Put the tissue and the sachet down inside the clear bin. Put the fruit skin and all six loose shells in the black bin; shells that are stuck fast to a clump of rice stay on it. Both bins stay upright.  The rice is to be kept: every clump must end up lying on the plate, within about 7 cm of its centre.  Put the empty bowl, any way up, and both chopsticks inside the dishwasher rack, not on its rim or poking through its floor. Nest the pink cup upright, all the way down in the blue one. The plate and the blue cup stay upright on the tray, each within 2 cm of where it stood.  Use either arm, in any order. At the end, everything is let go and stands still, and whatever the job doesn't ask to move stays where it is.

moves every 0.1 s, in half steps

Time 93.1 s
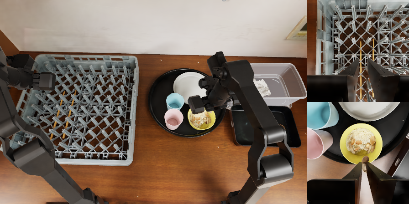C564 R556670324496600501598504519005 L390652340499591541600503498013

R650574504500520496500
R667586485500524496500
R670588461500524496500
R657588438498524498500
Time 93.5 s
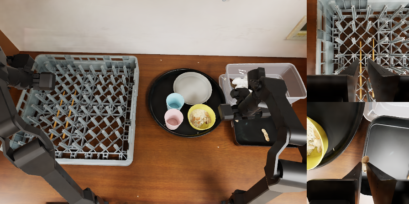C564 R589687319497600501600503503005 L390652340499591541600503498013

R638580425498522496500
R608568422498518496500
R579552434500514498500
R544530458500508500500
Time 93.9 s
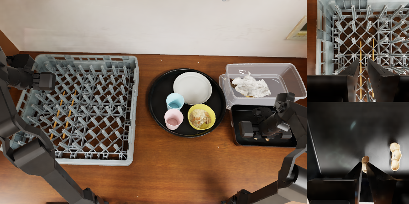C564 R608699305499600500600501491005 L390652340499591541600503498013

R515512481
hold
hold
hold
hold
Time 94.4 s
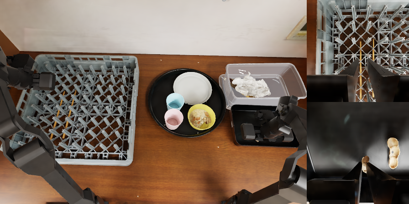C564 R609700304499600501600501491005 L390651340499591541600503498013

R502498500500502500514
R502498500500500500511
R500470500500500500505
R500440500
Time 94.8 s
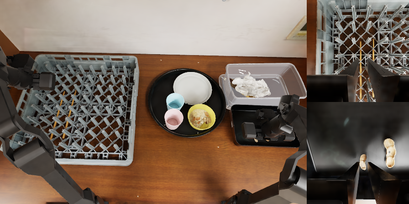C564 R610696305499600501600501490014 L390651340498591541600503498013

R500438502
R500452498
R500476500
R500492500
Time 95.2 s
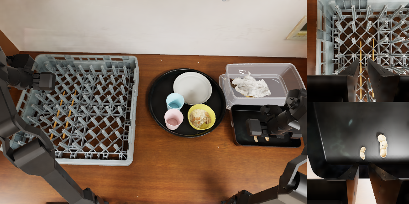C564 R610688304499600501600501490014 L390651340498591541600503498013

hold
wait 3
R494500504
R481498517
R458498534502504500500
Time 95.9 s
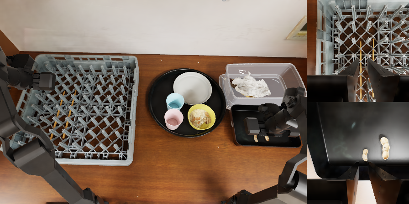C564 R607688306499600501600501490014 L390651340498591541600503498013

R434496547
R415494554500506502500
R397494557500506504500
R381494556500508504500
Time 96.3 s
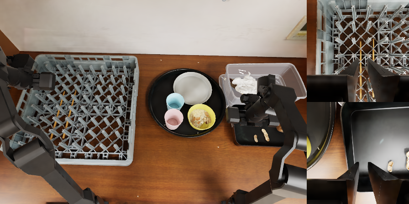C564 R589687317499600501599501486014 L390651340498591541600503498013

R366494549500506502500
R360494537500508502500
R359494523500506502500
R364496513500506504500
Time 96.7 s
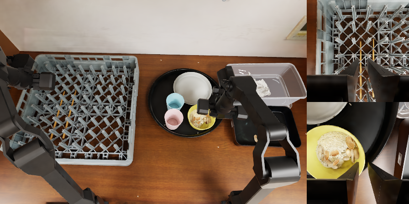C564 R562686324499600500598501482014 L390651340498591541600503498013

R378496502500506504500
R398496495500506502500
R423498492
R454498494498502500500
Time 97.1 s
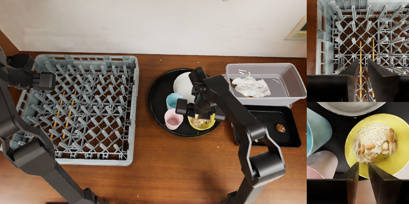C564 R543686323499600500598501479014 L390651340498591541600503498013

R484498499
hold
hold
hold
